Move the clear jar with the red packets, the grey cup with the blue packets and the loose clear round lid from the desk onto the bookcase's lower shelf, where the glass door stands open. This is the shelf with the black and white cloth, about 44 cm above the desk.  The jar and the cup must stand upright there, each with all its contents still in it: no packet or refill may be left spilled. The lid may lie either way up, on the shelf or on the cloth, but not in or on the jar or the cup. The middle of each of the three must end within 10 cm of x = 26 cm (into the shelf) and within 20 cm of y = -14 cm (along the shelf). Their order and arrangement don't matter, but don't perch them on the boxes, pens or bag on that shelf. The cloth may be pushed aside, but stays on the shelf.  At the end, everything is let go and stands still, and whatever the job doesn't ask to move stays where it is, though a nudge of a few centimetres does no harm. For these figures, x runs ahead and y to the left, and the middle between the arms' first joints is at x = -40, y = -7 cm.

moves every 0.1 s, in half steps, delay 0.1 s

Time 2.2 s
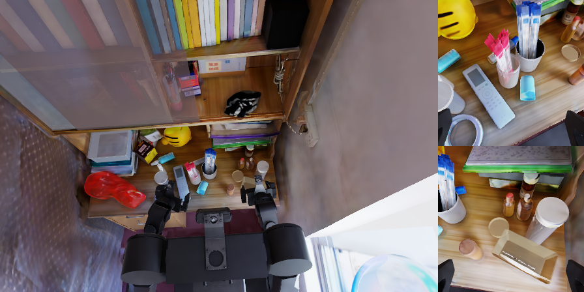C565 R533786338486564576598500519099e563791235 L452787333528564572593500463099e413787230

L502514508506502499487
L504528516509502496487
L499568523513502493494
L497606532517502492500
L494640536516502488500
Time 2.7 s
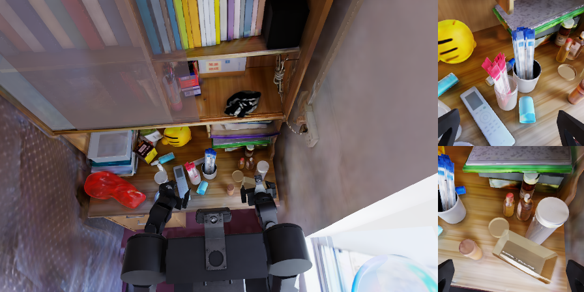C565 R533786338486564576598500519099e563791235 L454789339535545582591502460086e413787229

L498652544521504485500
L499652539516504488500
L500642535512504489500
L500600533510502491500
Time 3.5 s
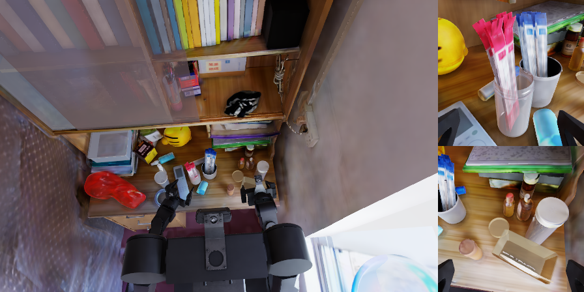C565 R533786338486564576598500519099e563791235 L454819350544519588589501455086e412789236

L506516501
L506516501
L506516501
L506512501
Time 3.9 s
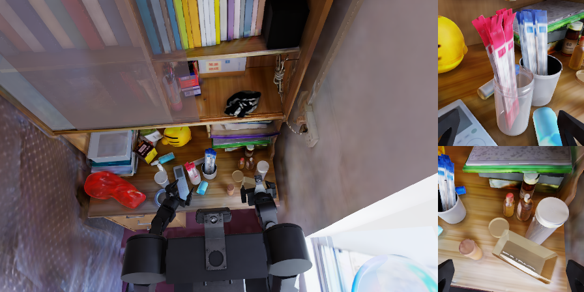C565 R533786338486564576598500519099e563791235 L454820350544520587589500455086e413789236

L502506500
hold
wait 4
L510506514
L519514528
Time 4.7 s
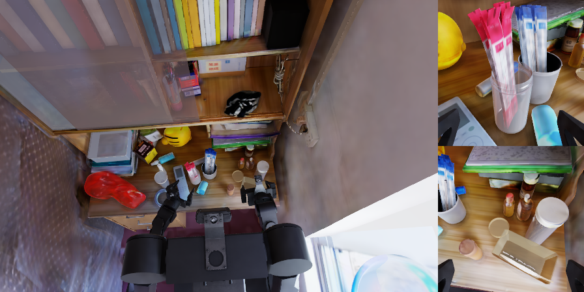C565 R533786338486564576598500519099e563791235 L455821350544521587589500455086e414790237

L535522553
L541530566500498498500
L533528560
L522526542
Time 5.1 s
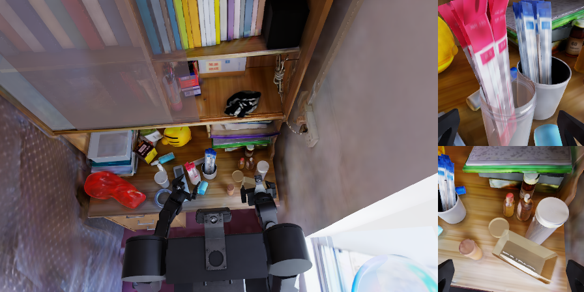C565 R533786338486564576598500519099e563791235 L462825362544520587589500455086e419793247

L510524524
L509520520
L507508513
L503502505
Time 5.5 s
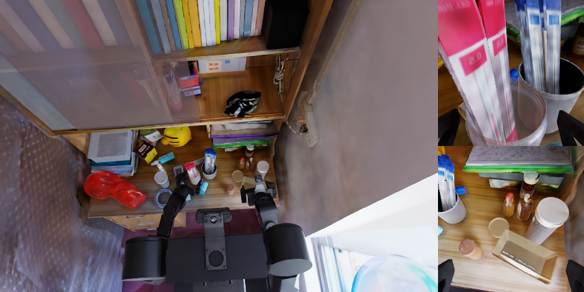C565 R533786338486564576598500519099e563791235 L464828366544521587589499455086e421794253

hold
L497504497
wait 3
L500502498500500502495
L500500498500500502495
L500500500500500500490
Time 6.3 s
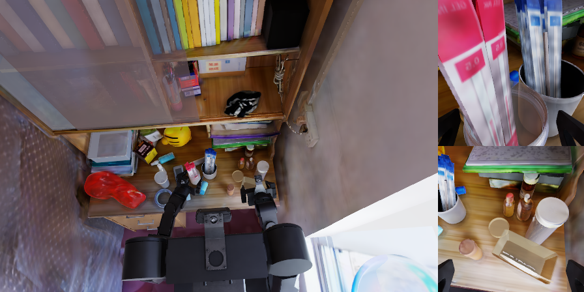C565 R533786338486564576598500519099e563791235 L464828367544520588589500455081e421794254

L500498500500500500490
L500498500500500500490
L500498500500500500490
L500496502500500500490
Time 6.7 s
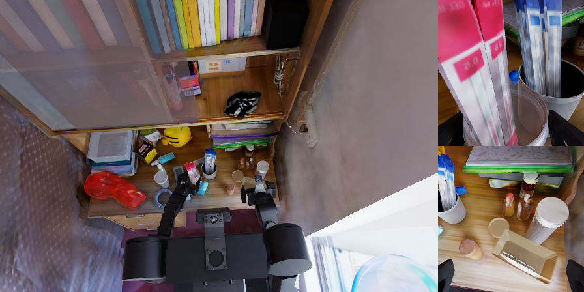C565 R533786338486564576598500519099e563791235 L464828367544520587589500455064e421794254

L500498500500500500490
L500496500500500500490
L500496502500500500490
L499498502500500500490
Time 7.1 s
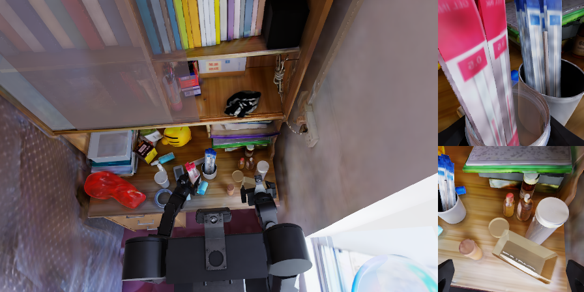C565 R533786338486564576598500519099e563791235 L464828366544521587589500455055e421794254

L498500500500500500495
L498500500500500500495
L500486500500500500495
L500474500500500500505
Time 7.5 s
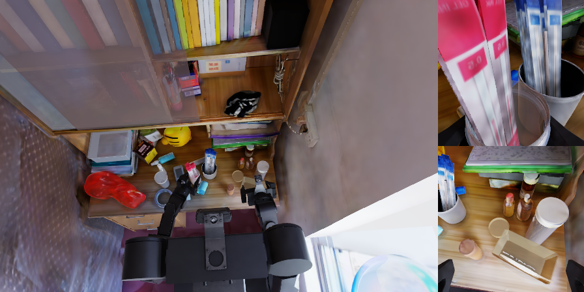C565 R533786338486564576598500519099e563791235 L464828367544521587589500455054e421794254

L500438502
L499406502
L501368504510498498500
L503346505510498500500
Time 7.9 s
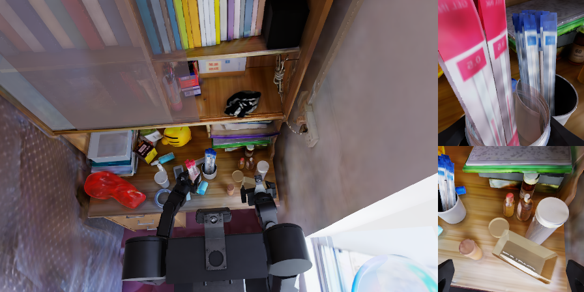C565 R533786338486564576598500519099e563791235 L465816367543525587590498456054e422794252

L520334507512498499500
L533332510512496497500
L561338514511492495500
L575338519513490495500
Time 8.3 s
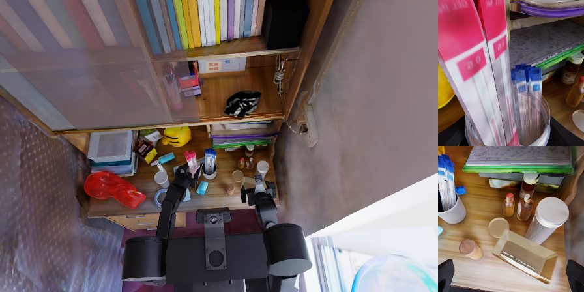C565 R533786338486564576598500519099e563791235 L469792367539528588592500460054e428795254

L592340523515492494500
L594350523514492497500
L587354520509492496500e570494594
L578348518509494496500e555484610
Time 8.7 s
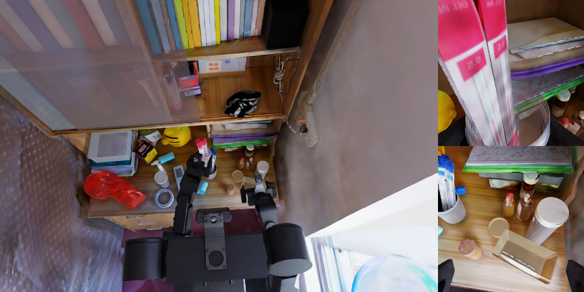C565 R533786338486564576598500519099e563791235 L485768372531527591595498468054e445796267

L564340518515498501500
L551338516511496495500
Re502500500 L534392506509498494500e517472588
Re502500500 L513442501511500495500e468484555
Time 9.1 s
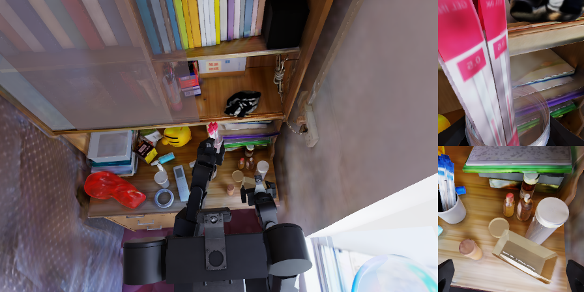C565 R533786338486564576598500519099e563791235 L496742376529522593596497471054e453793285

Re502500500 L497494497505502505500e446496525
Re502500500 L493504498e463496515
L511440502
L515382511505498503500
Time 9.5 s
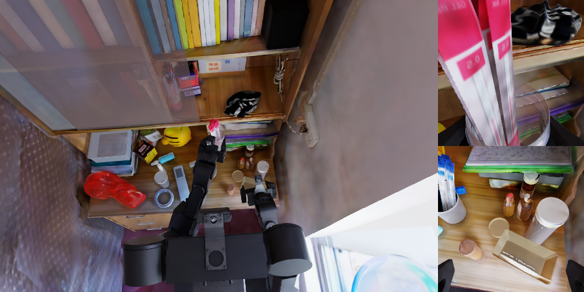C565 R533786338486564576598500519099e563791235 L495743375529528592595500470054e450788296

L514334515514498497500e517420640
L512346507511500493500e499410634
L499398504508500500500
L499432502506500499500
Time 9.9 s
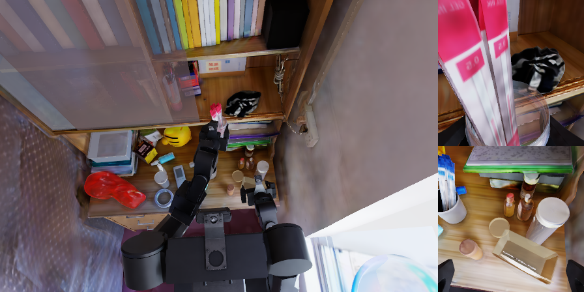C565 R533786338485564576598500519099e563791235 L497714378528521594596501471054e452777315

L498472500e481470533
L500488502e480482521
L500492502
hold
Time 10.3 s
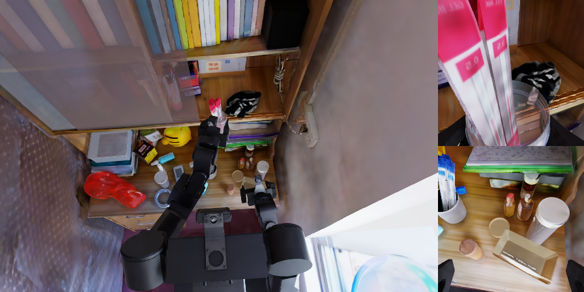C565 R533786338485564576598500519099e563791235 L497712378528521594596500471054e451772320

hold
hold
hold
hold
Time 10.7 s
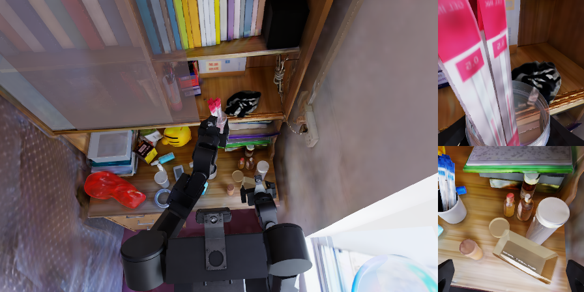C565 R533786338485564576598500519099e563791235 L497712378528521594596500471054e450772320

hold
hold
L504490516
L508482533
L516470568e482444552
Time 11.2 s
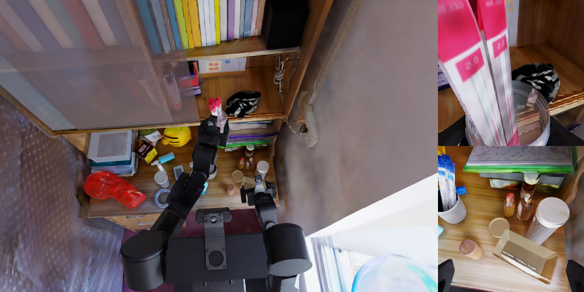C565 R533786338485564576598500519099e563791235 L498710379529520594595501470054e449768324

L521470596e480428560
L524478616499496506500
L530500622497496503500
L529516627492496502500e501440537
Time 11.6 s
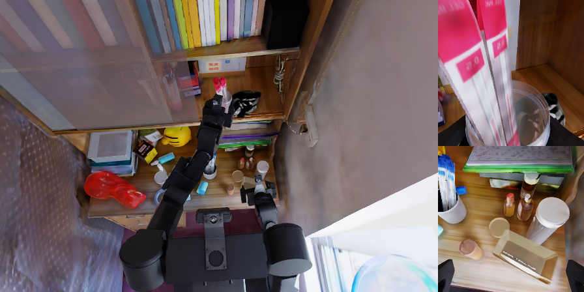C565 R533786338485564576598500519099e563791235 L503702399529516594596501471054e447756334

L536520623490498502500e504432540
L531508622498494507500
L528518623495496503500
L533532613490498502500e525432529
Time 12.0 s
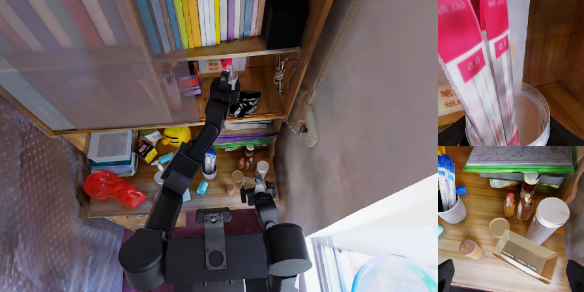C565 R533786338485564576598500519099e563791235 L510703422529517594596501471054e448744340

Re502500500 L520524567490498502500e507446521
L515520562495496505500
L518542549
L511576547492498502500
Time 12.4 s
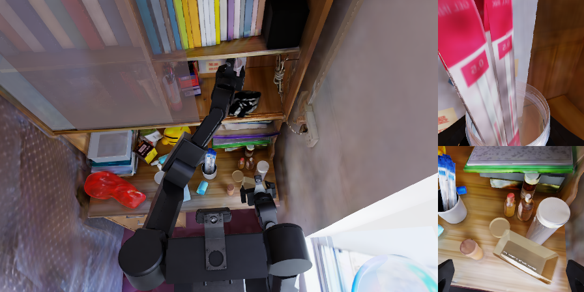C565 R533786338485564576598500519099e563791235 L513704435527517595596502472054e450736343

L513576520494500499500e498506499
L508576506492500500500e489510497
L502558501498500507500
L491546506
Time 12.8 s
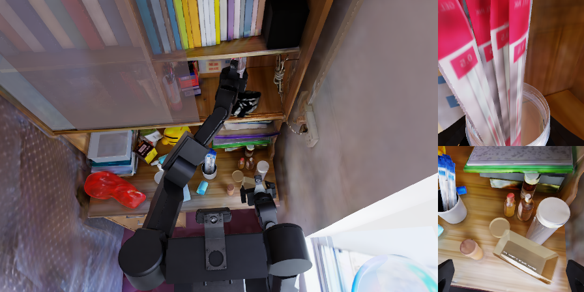C565 R533786338485564576598500519099e563791235 L516713437529518594595501470054e451735344

L495534503
L499526502e496502499
L499518502e494498501
L497514503
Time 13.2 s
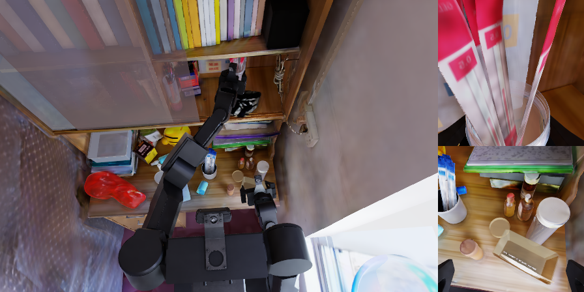C565 R533786338485564576598500519099e563791235 L515717437529519594595500470054e450736343

L495514503
L499514502
L499508502
L498504500
hold
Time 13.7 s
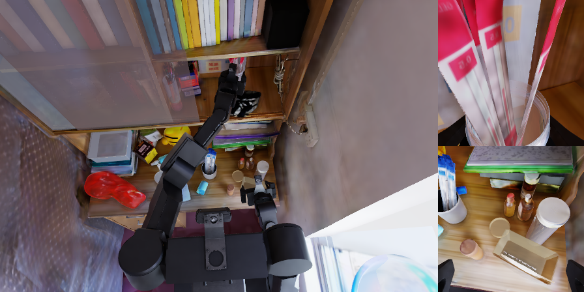C565 R533786338485564576598500519099e563791235 L515718437529520594596500471054e450736343

hold
L500500500500500500525
L500500500500500500525
L500500500500500500516
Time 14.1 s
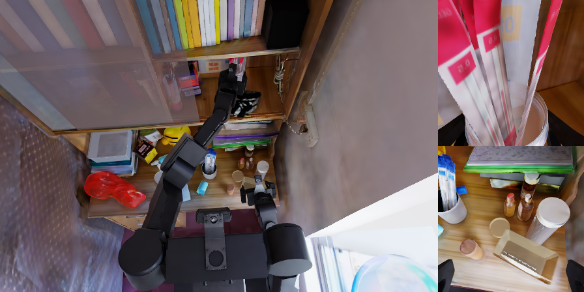C565 R533786338485564576598500519099e563791235 L515718437529520594596500471069e450736343

hold
hold
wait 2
L496496484
L493492469
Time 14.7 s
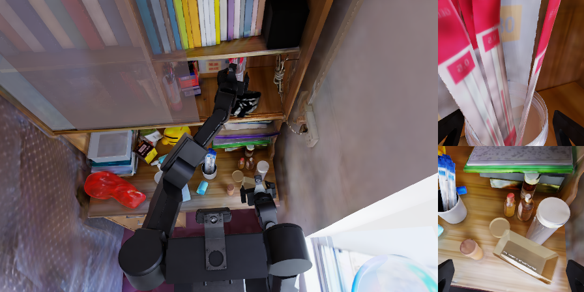C565 R533786338485564576598500519099e563791235 L514719437528521594596500472078e448738343

L484480434
L485474403506504499500
L482468373514506497500e437546478
L480470357516506496500e434548475
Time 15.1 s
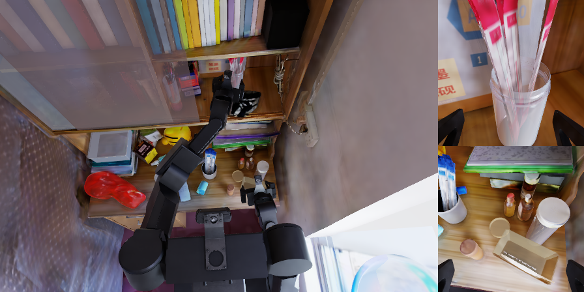C565 R533786338485564576598500519099e563791235 L509718426525522594597500474078e443743340

L478470347520508497500
L481476344519510493500
L477486345515510494500
L472490348513510495500
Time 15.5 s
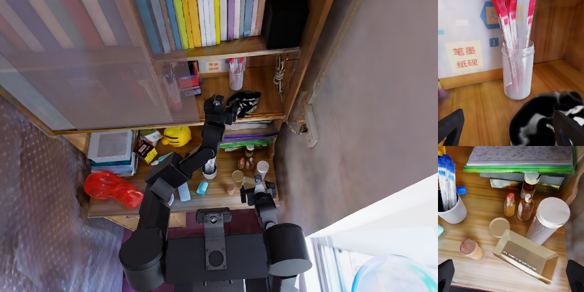C565 R533786338485564576598500519099e563791235 L500715396525512596597502475078e430754333

L460516359505510497523
L454544369498510499523
L443576392486508501513e438568422
L443590409480510503500e431564412
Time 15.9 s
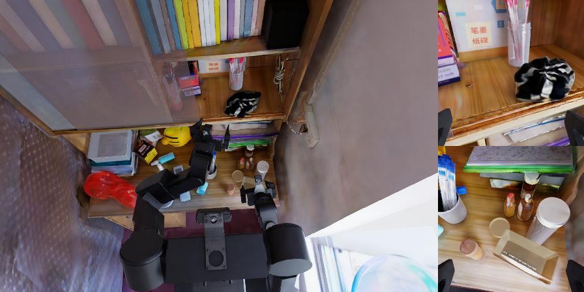C565 R533786338485564576598500519099e563791235 L490725373528516595596502471099e418763322

R485508508502496501500 L435596419478506503500
R471516515504492501500 L430596424477506506500
R443540528506486501500 L434596423477506506500
R424554543509482502500 L434594423479504507500
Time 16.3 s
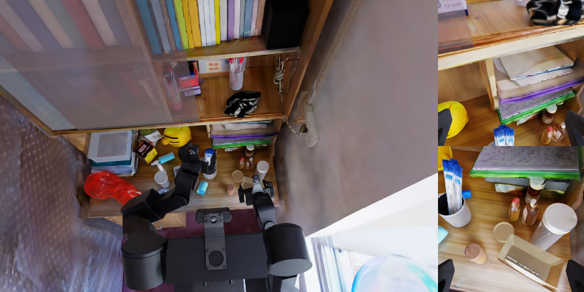C565 R528787341481559579597499524099e562792237 L477746360529533590595501469099e402771304

R401570551508478506500 L438598420475506506500
R394574556510476506500 L436600423475506508500
R388580558510474506500 L434598423477506508500e418480380
R388582558510474506500 L436600423475506508500e422470381
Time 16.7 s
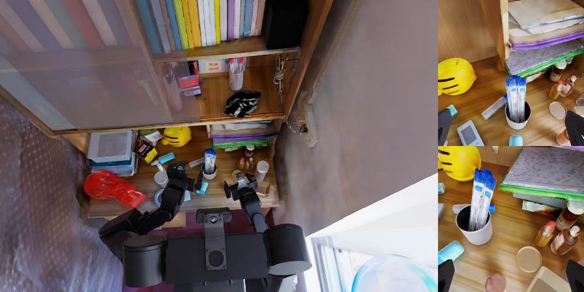C565 R511797351467550580592499538099e559794244 L466765348530547583594501466099e387770286

R399578551507476504500 L438590431477502508500
R408574547505480505500 L442576440480504509500
R432556535503486503500e492506562 L459556456485502506500
R450542524499490502500e498502552 L468542471489500507500
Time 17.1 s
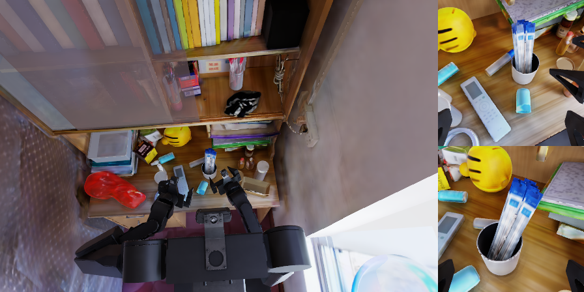C565 R491810361453541578585499552099e556796257 L453784335528562573593501463099e374763268

R474522510500492498500 L488520486
R496512507 L493510496
R503508503 L496506501
R505506503 L498504500e502504489
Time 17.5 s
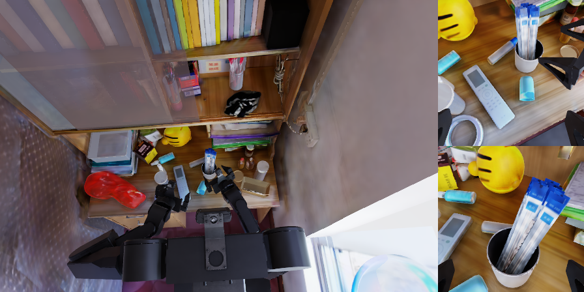C565 R487812363450540576584500555099e555797262 L452785333529564572593500463099e372760265

R505506503 L498506500
R505504503 L498504500
R505502503
hold
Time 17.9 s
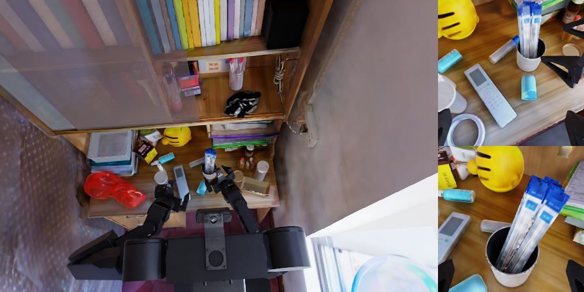C565 R487812363450541576584500555099e555797262 L451786333528564571593501463099e372760264

hold
hold
hold
hold
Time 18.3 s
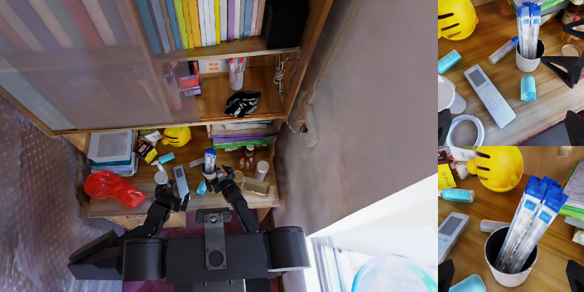C565 R487812363450541576584499555099e555797263 L451786333528564572593500463099e372761264

hold
R494516510
R488530519500502502500
R474554535
R463566542
R457558537
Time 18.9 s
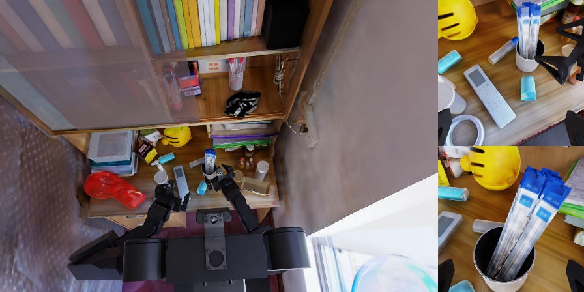C565 R486821370451540578584499554099e554797268 L451786333528564572593500463099e372761264

R461542524e480498546
R468530514e490496535
R472524511
R485512506
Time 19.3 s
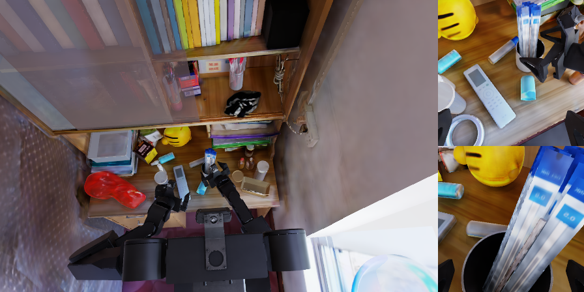C565 R482826374451540577584499554099e551796275 L451786333528564572593500463099e372761264

R489506498
R489498497
R489496497
R489496497
R489496497
R489496497
